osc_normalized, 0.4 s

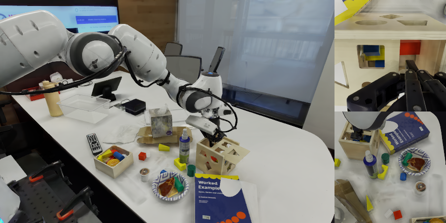R 744 -260 126, 12 -4 -99, 13 99 -3, 0. Camera 39 -579 669, 69 57 -44, 63 -77 -1

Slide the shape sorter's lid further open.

[-0.035, -0.271, 0.006, 0.000, -0.005, 0.005, 1.00]
